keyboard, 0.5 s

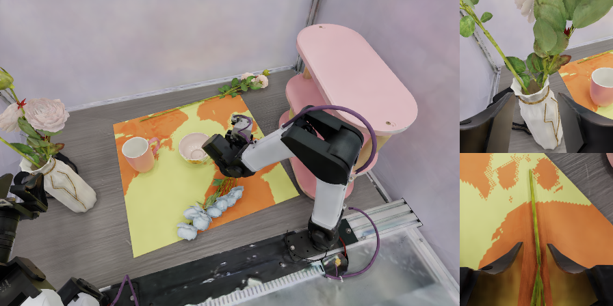R 34 698 513, 22 40 89, 97 1 -25, 28. L -433 451 252, -14 -10 98, 97 20 16, 49. Camera 736, 0 82 57, 100 0 0

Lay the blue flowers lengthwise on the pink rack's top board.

R> d1 f1 w1
